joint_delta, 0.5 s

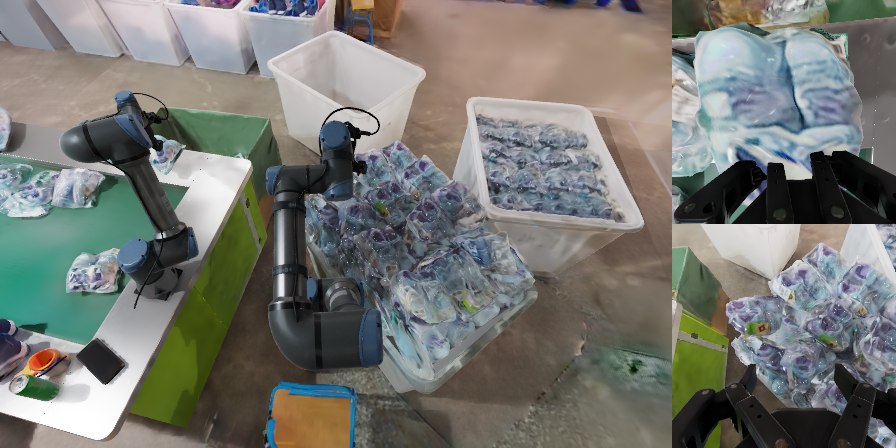R joints -73 -53 -112 -76 82 15, 372 -373 420, 49 0 -87, -3 -100 -1, 88. L joints -51 -117 -89 -64 90 41, 584 611 107, 0 0 -100, -4 -100 0, 25. Camera -433 -527 1234, 57 13 -81, 23 -97 0

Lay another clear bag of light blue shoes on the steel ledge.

L489444484572500489480
